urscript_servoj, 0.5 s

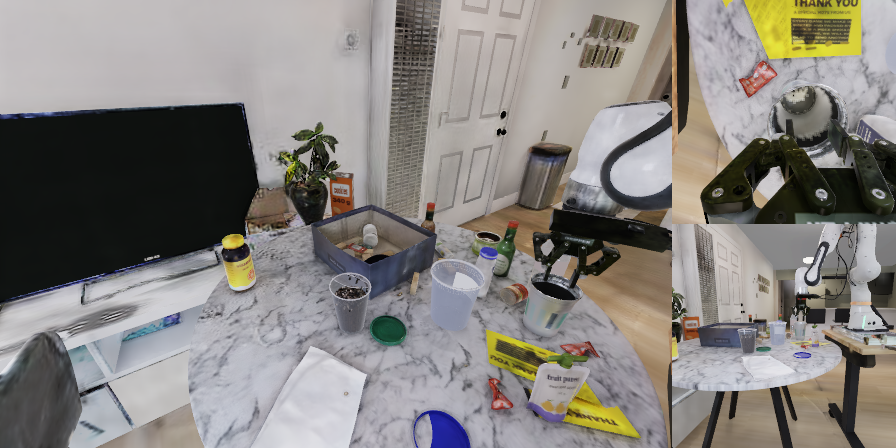R joints -1 -2 -22 -160 -1 161 56, 350 -142 147, 0 0 -100, 98 21 0, 42. Camera 334 529 529, 65 -61 -45, -70 -72 -3
servoj([-0.0093, -0.0318, -0.3777, -2.8011, -0.0098, 2.8068, 0.9698])
rq_move(135)

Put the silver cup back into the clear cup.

servoj([-0.0170, -0.0315, -0.3659, -2.8009, -0.0235, 2.8051, 0.9804])
